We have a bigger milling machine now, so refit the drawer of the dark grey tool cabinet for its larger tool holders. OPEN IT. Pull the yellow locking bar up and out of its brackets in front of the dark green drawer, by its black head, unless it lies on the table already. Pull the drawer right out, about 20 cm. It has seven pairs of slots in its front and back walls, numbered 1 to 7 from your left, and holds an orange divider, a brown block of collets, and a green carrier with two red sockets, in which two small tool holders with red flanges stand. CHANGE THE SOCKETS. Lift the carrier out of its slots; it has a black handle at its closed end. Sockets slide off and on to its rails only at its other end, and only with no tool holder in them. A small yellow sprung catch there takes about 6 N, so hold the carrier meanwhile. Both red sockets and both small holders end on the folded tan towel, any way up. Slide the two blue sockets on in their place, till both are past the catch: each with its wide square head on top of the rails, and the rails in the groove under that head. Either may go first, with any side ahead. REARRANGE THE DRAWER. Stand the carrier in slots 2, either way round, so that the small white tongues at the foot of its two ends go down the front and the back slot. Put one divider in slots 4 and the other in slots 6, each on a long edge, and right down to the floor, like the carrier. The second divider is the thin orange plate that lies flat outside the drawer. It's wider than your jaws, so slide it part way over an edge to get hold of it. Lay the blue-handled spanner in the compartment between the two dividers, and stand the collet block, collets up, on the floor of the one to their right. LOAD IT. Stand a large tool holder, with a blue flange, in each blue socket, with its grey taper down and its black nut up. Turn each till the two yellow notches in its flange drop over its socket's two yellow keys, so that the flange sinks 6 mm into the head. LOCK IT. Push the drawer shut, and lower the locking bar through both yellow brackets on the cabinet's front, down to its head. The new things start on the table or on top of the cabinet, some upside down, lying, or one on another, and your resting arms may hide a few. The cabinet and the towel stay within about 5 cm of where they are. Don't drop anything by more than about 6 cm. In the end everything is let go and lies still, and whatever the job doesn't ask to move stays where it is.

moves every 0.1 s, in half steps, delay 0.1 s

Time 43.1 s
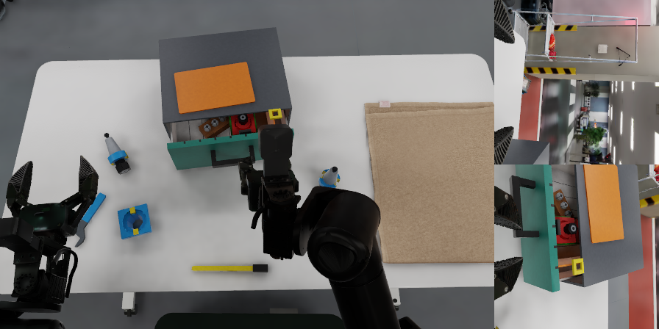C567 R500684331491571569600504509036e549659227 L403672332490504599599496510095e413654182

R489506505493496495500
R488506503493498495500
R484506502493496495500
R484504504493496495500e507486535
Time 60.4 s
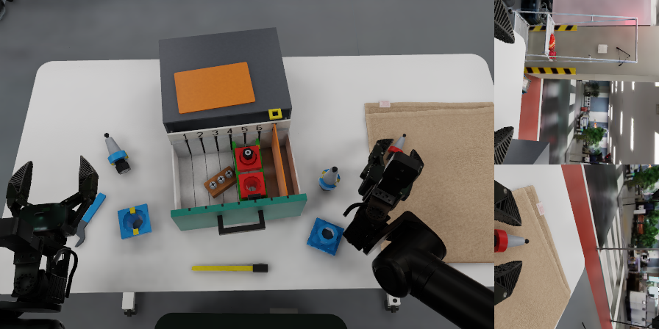C567 R580696345550534579584500446045e598640234 L403672332490504599599496510095e413654182

R484446482
R476452483487498508500
R466456484474496515500e528470500
R448450488474494517500e517478508
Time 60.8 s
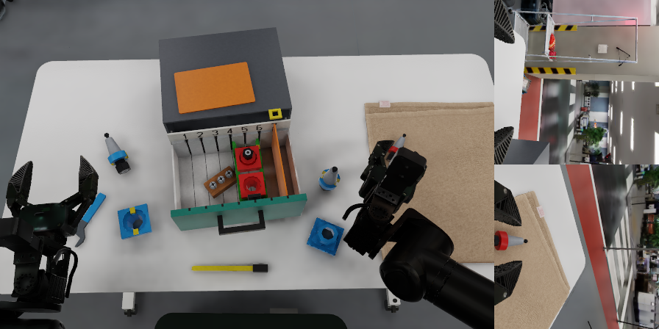C567 R577690340549542576585498447045e602636234 L403672332490504599599496510095e413654182

R438454488476496515500
R448466490483496510500
R447464499485496510500
R440470491481496510500
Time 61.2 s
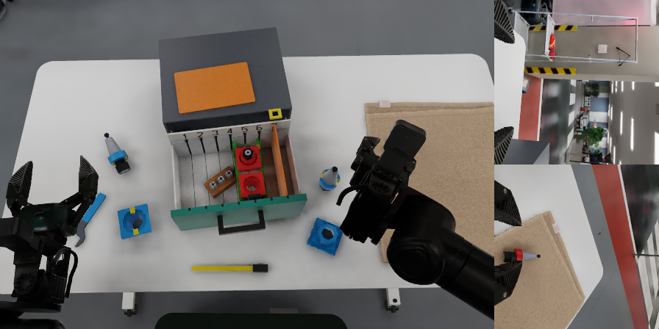C567 R565683337542561567586497449045e604631239 L403672332490504599599496510095e413654182

R431460497483496512500
R433464498481496510500
R436464500481496506500
R439464498476496503500e486350615
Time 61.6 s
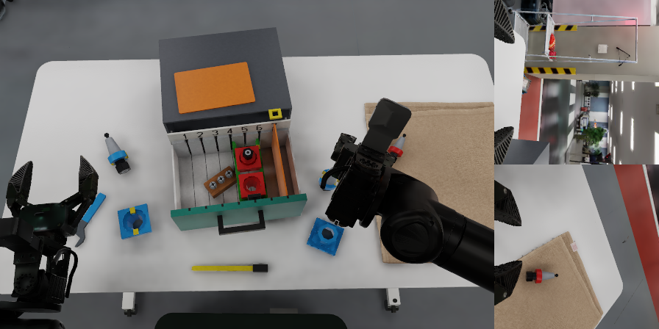C567 R552678336533572561588500453045e602624249 L403672332490504599599496510095e413654182

R472470500486498498500e486400568
R467470510492496499495
R447486497482494504495
R428470507481492508500
